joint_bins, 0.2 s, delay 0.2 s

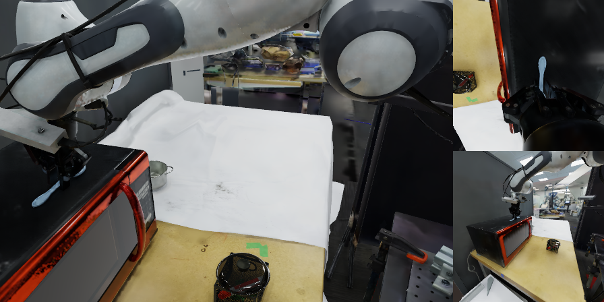R joints 26 55 -19 -60 19 126 83, 805 200 302, 21 4 -98, 95 22 22, 25. Camera 235 544 676, 42 -78 -47, -88 -48 0

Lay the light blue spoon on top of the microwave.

128 128 128 128 128 128 128 72
